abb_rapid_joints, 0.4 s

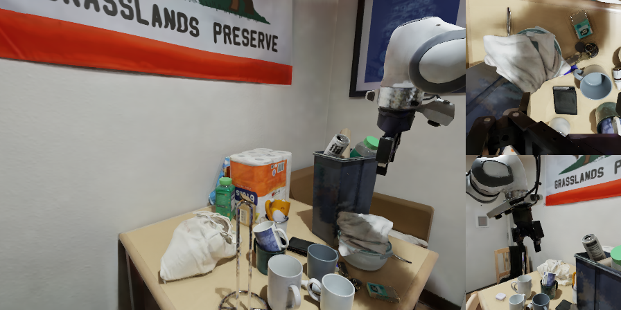R joints -4 -19 -4 -128 -14 115 -12, 473 -113 371, 10 -20 -97, -14 97 -22, 88. Camera 268 577 526, 77 -61 -20, -62 -78 1
MoveAbsJ [-3.8,-19.2,-3.9,-128.1,-13.7,115.4,-12.4], vmax, fine, tool0;
g_MoveTo 88.0;

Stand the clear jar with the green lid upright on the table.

MoveAbsJ [-6.2,-19.9,-9.2,-125.0,-11.9,119.4,-14.2], vmax, fine, tool0;
